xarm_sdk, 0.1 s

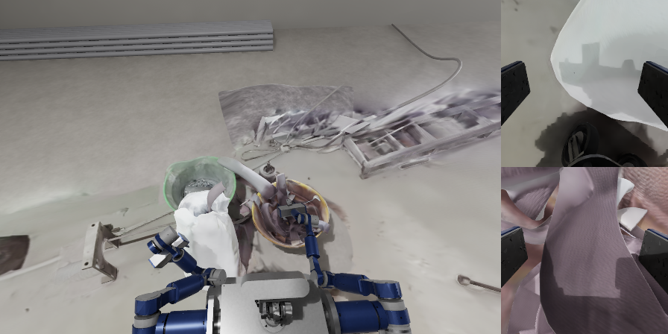R 667 -187 233, 71 8 -70, 12 -99 0, 86. L 327 393 412, 28 -1 -96, 63 -75 20, 86. Camera -89 51 1510, 65 -2 -76, -5 -100 -2
right.set_servo_cartesian([667.1, -186.6, 232.7, 180.0, -45.5, 6.9])
right.set_gripper_position(850)
left.set_servo_cartesian([326.9, 393.4, 412.3, 168.4, -11.9, 42.5])
left.set_gripper_position(850)

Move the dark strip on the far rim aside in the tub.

right.set_servo_cartesian([676.3, -185.3, 226.8, 179.4, -45.4, 7.7])
left.set_servo_cartesian([327.0, 393.6, 412.4, 168.4, -11.9, 42.5])
